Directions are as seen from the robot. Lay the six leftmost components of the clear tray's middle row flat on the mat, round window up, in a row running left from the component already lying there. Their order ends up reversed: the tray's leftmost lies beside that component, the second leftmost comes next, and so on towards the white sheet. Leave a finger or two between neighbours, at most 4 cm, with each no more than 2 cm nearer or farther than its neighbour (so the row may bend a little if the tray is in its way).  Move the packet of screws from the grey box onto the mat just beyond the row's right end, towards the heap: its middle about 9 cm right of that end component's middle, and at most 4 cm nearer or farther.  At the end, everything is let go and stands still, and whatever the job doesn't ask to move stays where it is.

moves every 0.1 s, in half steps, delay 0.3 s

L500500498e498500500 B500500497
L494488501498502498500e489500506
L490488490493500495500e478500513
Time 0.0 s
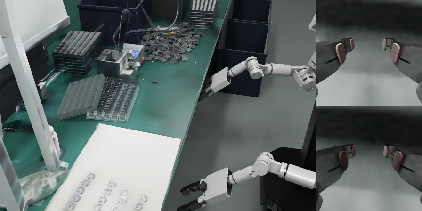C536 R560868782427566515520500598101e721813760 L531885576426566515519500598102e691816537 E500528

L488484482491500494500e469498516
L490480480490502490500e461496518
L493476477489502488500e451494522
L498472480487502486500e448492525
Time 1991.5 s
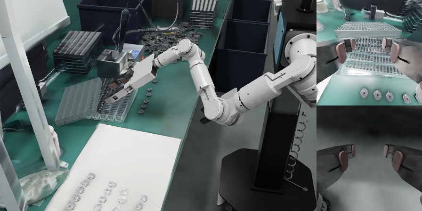C536 R576900771427567515520499598101e710772723 L444771644422562511511496599101e560739565 E500528

L498502492
L498502492
L498502492500502502500
L498500492e511518496
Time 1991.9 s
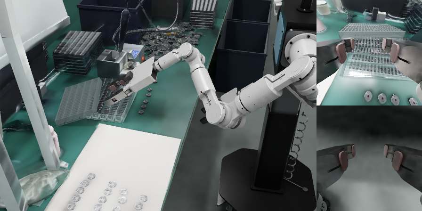C536 R576900771427567515520499598101e710772723 L443771642420560511510496599101e562742563 E500528

L498502492e513516504
L499502494500498502500
L499502496
L499502496
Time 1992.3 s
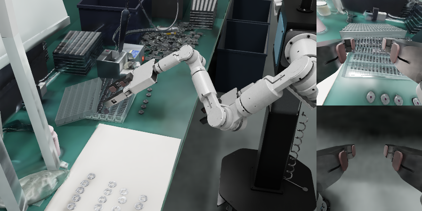C536 R576900771427567515520499598101e710772723 L442772640420559511511496599101e563745562 E500528

L499500496500502502500
L499500496
L498502492500500502500
L497500495e511512502
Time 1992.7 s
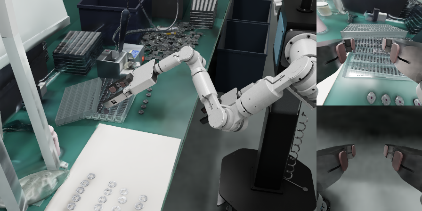C536 R576900771427567515520499598101e710772723 L442772640419558511511496599101e564746562 E500528

L499502496e511512504
L499502496500500502500
L499500496
L499502496
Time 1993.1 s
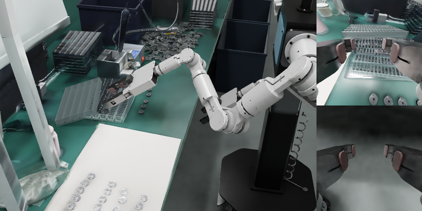C536 R576900771427567515520499598101e710772723 L442772638419557511511496599101e565748560 E500528

hold
hold
hold
hold
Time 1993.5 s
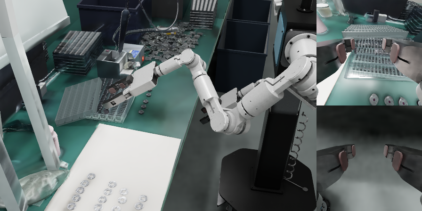C536 R576900771427567515520499598101e710772723 L442772638418556512511496599101e565748561 E500528

L503500504499500494500
L505500507497500486500
L504494507499500486500
L502494508499500486500
L501498506497500484500
L501498506497500486500e469448510
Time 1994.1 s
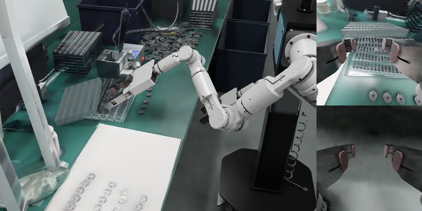C536 R576900771427567515519499598101e710772723 L443772638423562511511496599101e563744563 E500528

L499494504498500490500e473456499
L496494501498500492500
L498500500498500492500
L498502502498500492500
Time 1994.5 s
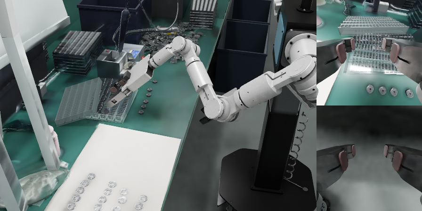C536 R576900771427567515520499598101e710772723 L443773640430571510511496599101e558735567 E500528

L496502501e484476491
L496500499e486484480
L495500495
L498502498
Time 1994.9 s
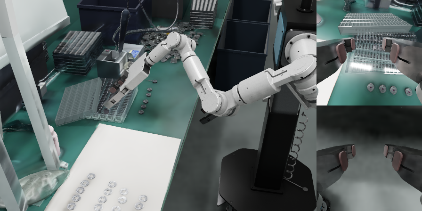C536 R576900771427567515520499598101e710772723 L443773640434574510511496599101e556730568 E500528

L496502499
L496502499
L496502499
Le494494491
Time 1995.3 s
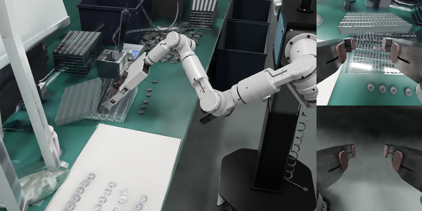C536 R576900771427567515520499598101e710772723 L443774640434574509511497599101e555729566 E500528

Le494494491
hold
hold
hold
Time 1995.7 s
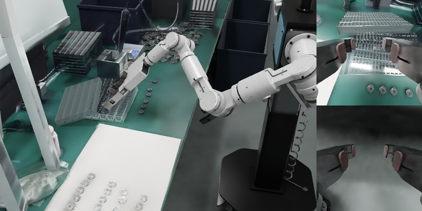C536 R576900771427567515520499598101e710772723 L442774640434574509511497599101e554728566 E500528

L500502500
L498504498
hold
L500504500
L500506500
L498506500
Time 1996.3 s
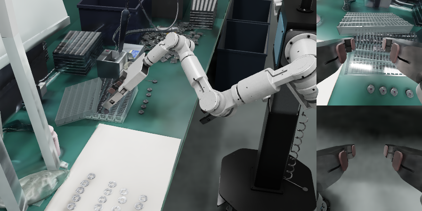C536 R576900771427567515520499598101e710772723 L442774639434574509511497599101e554728566 E500528

L498504500
hold
hold
hold
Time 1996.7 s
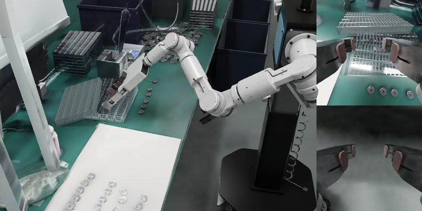C536 R576900771427567515520499598101e710772723 L441775640434574510511497599101e554728565 E500528

hold
L500498500
L500494500
L502492500
L502490500
L504492499
L506494499
L506498499
L504498499
